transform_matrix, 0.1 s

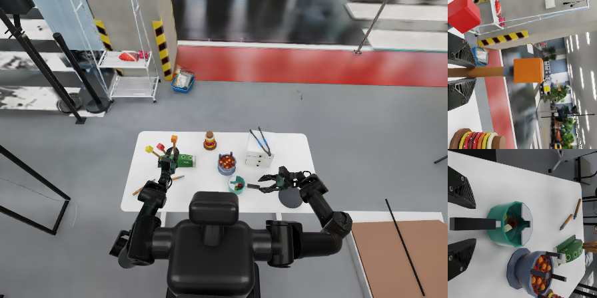R 417 -248 87, 12 81 -57, 99 -14 0, 44. L 598 255 175, 99 -7 -15, -9 -99 -12, 14. Camera -169 -22 1339, 55 -1 -83, 1 -100 2
right matrix: 0.086 0.990 0.115 0.417 0.567 -0.143 0.811 -0.248 0.819 -0.004 -0.573 0.087; gripper: 0.044
left matrix: 0.142 -0.089 0.986 0.598 -0.135 -0.988 -0.070 0.255 0.981 -0.123 -0.153 0.175; gripper: 0.014

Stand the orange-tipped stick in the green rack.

right matrix: 0.086 0.990 0.116 0.417 0.568 -0.144 0.811 -0.248 0.819 -0.004 -0.574 0.087; gripper: 0.045
left matrix: 0.099 0.011 0.995 0.602 -0.033 -0.999 0.014 0.260 0.995 -0.034 -0.098 0.173; gripper: 0.000
